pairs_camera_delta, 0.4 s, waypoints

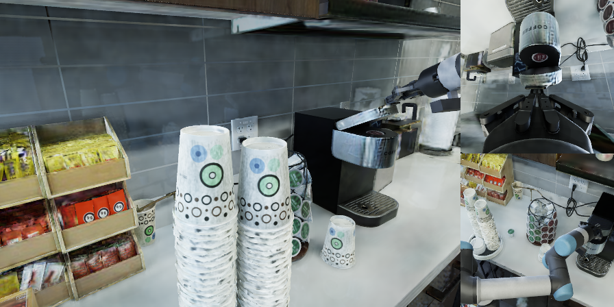R 460 -154 759, -25 14 96, -96 12 -26, 1. Camera 503, -3 -95 -31

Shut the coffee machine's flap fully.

position x=+14 y=+53 z=-3 rotation rx=+0.0 ry=+0.1 rz=+0.0 grip=-1
